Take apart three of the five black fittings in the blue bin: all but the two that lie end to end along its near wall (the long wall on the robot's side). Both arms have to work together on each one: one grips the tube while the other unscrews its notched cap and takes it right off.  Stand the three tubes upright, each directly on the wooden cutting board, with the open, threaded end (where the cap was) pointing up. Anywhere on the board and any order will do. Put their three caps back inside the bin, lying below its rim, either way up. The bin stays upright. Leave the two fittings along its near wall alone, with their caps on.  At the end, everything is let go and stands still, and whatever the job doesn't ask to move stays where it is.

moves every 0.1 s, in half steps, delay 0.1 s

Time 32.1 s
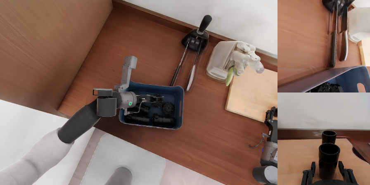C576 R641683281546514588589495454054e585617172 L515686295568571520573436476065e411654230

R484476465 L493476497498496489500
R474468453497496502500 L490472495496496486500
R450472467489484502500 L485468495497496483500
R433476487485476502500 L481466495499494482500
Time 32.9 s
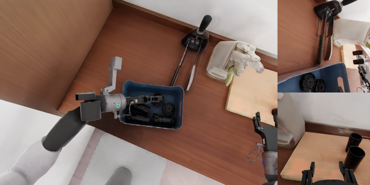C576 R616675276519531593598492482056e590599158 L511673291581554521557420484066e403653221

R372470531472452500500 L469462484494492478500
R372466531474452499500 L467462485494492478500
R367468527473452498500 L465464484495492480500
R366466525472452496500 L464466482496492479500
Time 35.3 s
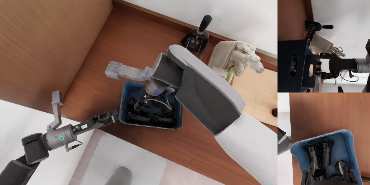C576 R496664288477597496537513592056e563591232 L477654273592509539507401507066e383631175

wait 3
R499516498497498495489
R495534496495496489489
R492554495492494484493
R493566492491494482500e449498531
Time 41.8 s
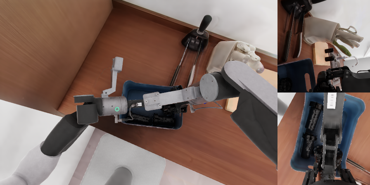C576 R524658285479597509487488598043e581575212 L520655284594531514533407484055e406654218

R500500500535508507490 L502500499465486496490
R501500502546512510490 L502500499452480494490
R501500497553514510490 L502498496443478490490
R501498497556516511490 L502498496437478489490e513502487
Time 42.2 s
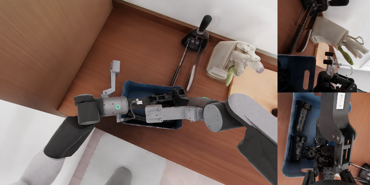C576 R525658286477590538494460592043e588579200 L520655285593532516529406515055e411655214

R500500496555516513490 L497498495435478490490e505500492
R500504493555516513490 L492498491437478492490
R503504493551518511490 L495498491440478490490
R501506490547516511490 L498500492443480490490e514500485
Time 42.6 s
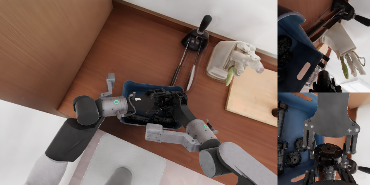C576 R525657287477563574509426566043e592588183 L520654285593532518515422561055e415656211

R498506492539512511490e497548469 L499502494459484494490e497500499
R499510491531510512490e495546480 L500504493474492499490
R516512495524508509490 L501498495484494500490
R531510497520508506490 L504492495493496500490
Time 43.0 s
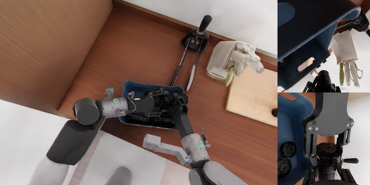C576 R526656287481537591520411541043e592596177 L520654284593533518505442581055e417656210

R540510501515506505490 L504490495e486500511
R539512499511504503490 L501492495501500502490e482500516
R526508501 L498494497
R508508498 L499494498
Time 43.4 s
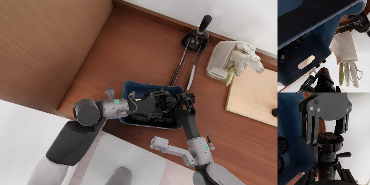C576 R533657288483527595524408530043e592598174 L520652283592534519504443582055e416656210

hold
hold
R524502502498506508490 L495506503503500505490
R550504505499512517490 L491514505505500509490
R590508509499520526490 L485524509510500513490
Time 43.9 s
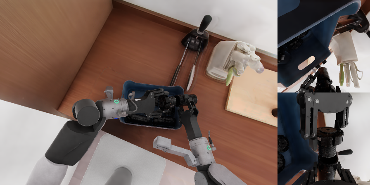C576 R536658288484527595529409530043e592598173 L520653284591536519506442581055e415656211

R611514510499524533490 L481532511512500516490
R633516508501530539490 L479538515514500519490
R641518506502532546490 L477542516513498522490
R646522505504534549490 L474546518516498526490
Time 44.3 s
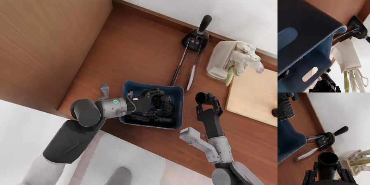C576 R558660290495524597559422522043e592597168 L515660287586545524513436576055e412655213

R646522502507536550490 L473548517516500526490e469496526
R644522502511538549490e494524494 L471548518514500527490e469494530
R641524501514538550490e493532500 L470550520514500531490
R633534496516536549490 L472546519513500529490
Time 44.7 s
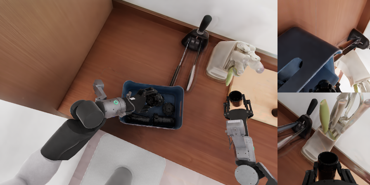C576 R588663291513518598587451498043e591599166 L509670291575559530525432569055e407655218

R628534495515536545490 L473544517512500528490
R609536495516532537490 L472544515510500529490
R591536496515530533490 L473540514508500528490
R558546495512524528490 L478536513506500525490
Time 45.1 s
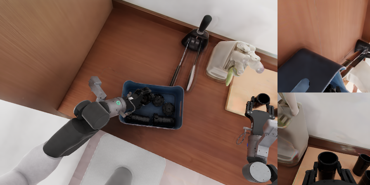C576 R613669290532514594594483470043e590606170 L503679294561570536540433563055e405654222

R533546496511516522490 L479532512505500523490
R511540498506508513490 L484528508503500517490e492494529
R504526500502504503490e488526503 L490524503503500512490e489494525
R500512500e493518497 L494514501502500508490
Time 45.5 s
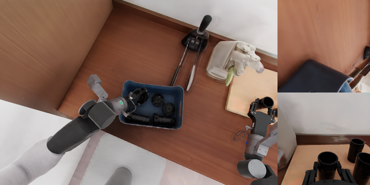C576 R620677289540512591592497460043e588612174 L499685296550577539548438561055e404653227

R501508497 L498504501
hold
hold
hold
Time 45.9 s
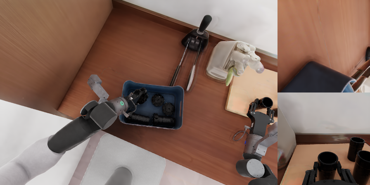C576 R620678289541512590591497459043e587614173 L499686297549578539550438561055e404653228

R498500501500500500514 L498502501498500501514
R499500498500500500514 L500502500498500501512
R495494489500500500512 L503490498502498499510
R489488478 L507480496502496496500
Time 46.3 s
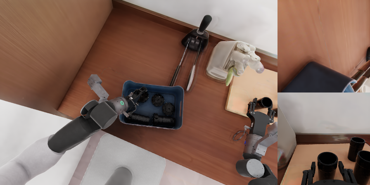C576 R620678289541512591591497459054e587613173 L499686297548578539550439561065e404653229

R483476461 L512468486500496493500e494498506
R478468448 L513460483502496492500e494498506
R482462455503498501500 L511450484505496492500
R485460464 L510446482504496491500
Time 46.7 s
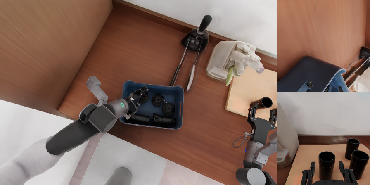C576 R616672282540512591591498460055e589608166 L500679295550575543545435562066e403653229

R492460475504500500500 L511444479503496489500
R494460483 L509446480503496489500
R497464490503500498500 L509448480503498489500e496498505
R500462496505500497500 L507452481501498490500e494496509
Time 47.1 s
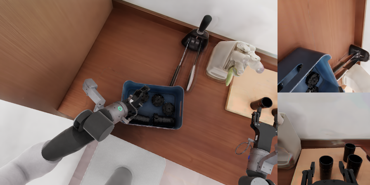C576 R614664277540509591592498460055e590602161 L502668292554570547538431561066e404653228

R502470499 L505462485500498493500
R503474501504500500500 L504470488501498495500
R503484501 L503484493
R502494499 L504494495e495498508
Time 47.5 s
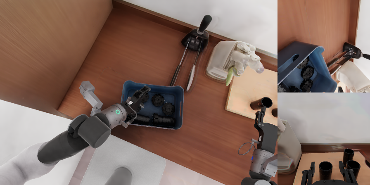C576 R614659277540507591592498460055e590600159 L502661290556567548534428561066e403653229

L502498496e495498508
hold
hold
hold
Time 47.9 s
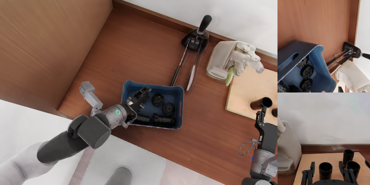C576 R614659277540506592592499460055e590600159 L502661290556567548533428561066e403652230

hold
hold
hold
hold
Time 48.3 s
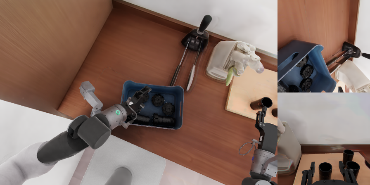C576 R615659277540506591592499460055e590600159 L503661290556567548533428561066e403652230

hold
hold
hold
hold
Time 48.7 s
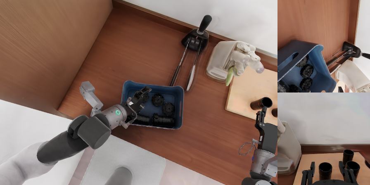C576 R615659277540506591592499460055e590600159 L503661290556567548533428561066e403652230

hold
hold
hold
hold
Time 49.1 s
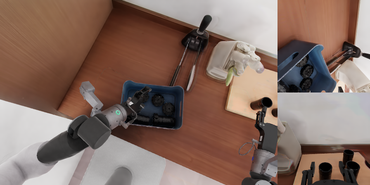C576 R615659277540506592592499460055e590600159 L503661290556567548533428561066e403652230

done
